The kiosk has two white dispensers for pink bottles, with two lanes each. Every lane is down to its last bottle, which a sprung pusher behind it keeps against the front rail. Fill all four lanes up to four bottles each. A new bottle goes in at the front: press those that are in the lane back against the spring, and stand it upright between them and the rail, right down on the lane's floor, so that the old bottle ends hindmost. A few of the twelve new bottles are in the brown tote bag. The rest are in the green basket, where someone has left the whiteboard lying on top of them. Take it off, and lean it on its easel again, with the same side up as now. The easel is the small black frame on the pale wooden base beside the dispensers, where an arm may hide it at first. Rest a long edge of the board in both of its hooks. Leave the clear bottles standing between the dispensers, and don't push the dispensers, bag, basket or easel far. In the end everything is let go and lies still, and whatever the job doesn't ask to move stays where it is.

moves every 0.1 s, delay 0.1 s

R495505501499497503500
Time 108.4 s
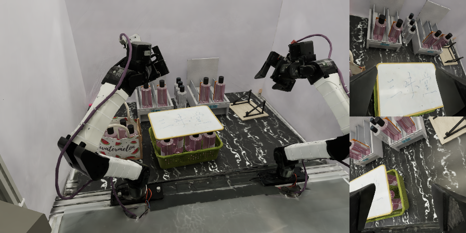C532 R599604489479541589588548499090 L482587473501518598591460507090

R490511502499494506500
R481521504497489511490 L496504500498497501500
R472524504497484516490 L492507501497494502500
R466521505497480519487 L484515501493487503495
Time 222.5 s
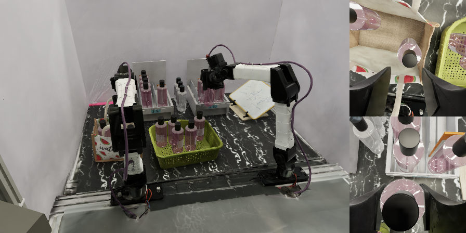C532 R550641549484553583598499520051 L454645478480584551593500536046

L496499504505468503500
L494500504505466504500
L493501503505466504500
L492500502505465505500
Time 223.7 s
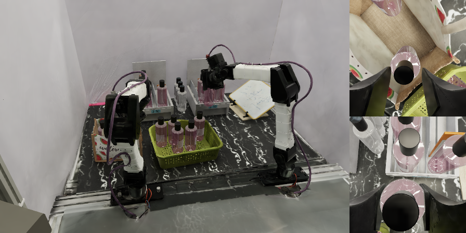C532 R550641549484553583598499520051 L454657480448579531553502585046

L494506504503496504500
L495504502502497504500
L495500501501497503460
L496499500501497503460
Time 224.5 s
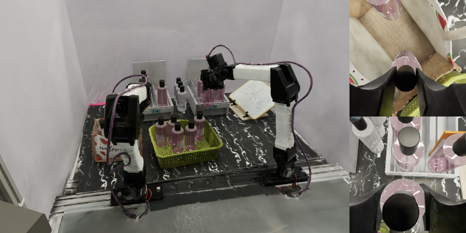C532 R550641549484553583598499520051 L452659481445577532551501586027

hold
hold
hold
hold
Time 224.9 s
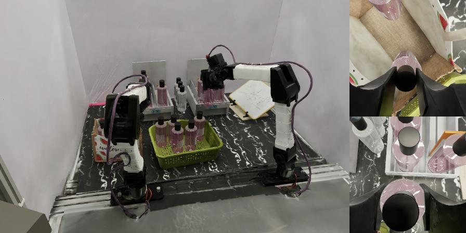C532 R550641549484553583598499520051 L452659481444577531550500587027

L496489499
L494479498
L493464499
L493450499
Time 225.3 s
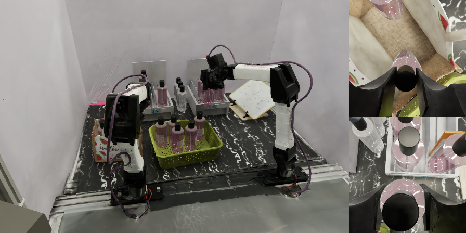C532 R550641549484553583598499520051 L452658480444577530549502587027

L493442502
L495453500
L495462496499503501490
L496469493497503501490
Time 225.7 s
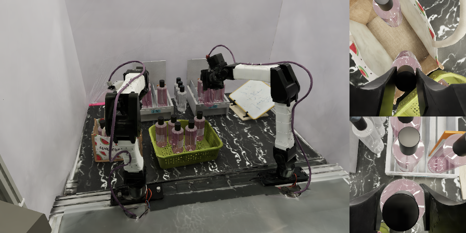C532 R550641549484553583598499520051 L450645483444576531547499588027

L496468495498503501490
L497468498500503501490
L498471498501503501490
L498475497500503501490
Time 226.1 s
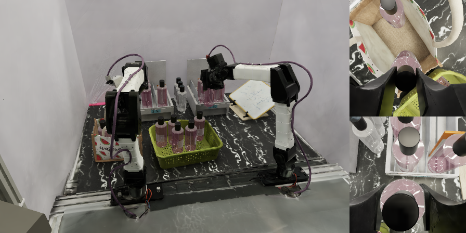C532 R550641549484553583598499520051 L450639482443577530547501588027

L498477497500503501490
L498477497500503501490
L497477498501503501490
L497476498501503501490
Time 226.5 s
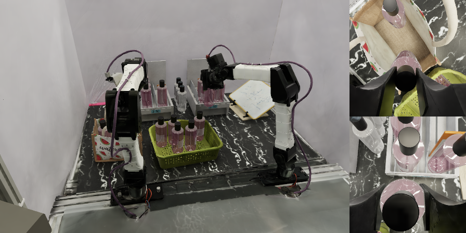C532 R550641549484553583598499520051 L449636482443577529547502588027

L497479498501503501490
L498482498501503500490
L499485498501503500490
L499486498502503500490
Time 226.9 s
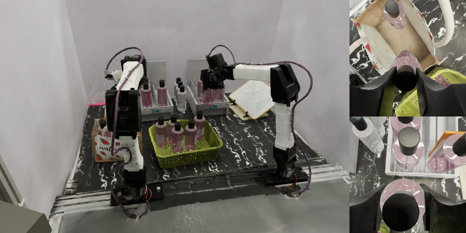C532 R550641549484553583598499520051 L449634482443577528547502588027

L500486499502504500490
L500486500502504500490
L500487499502503500490
L500491499
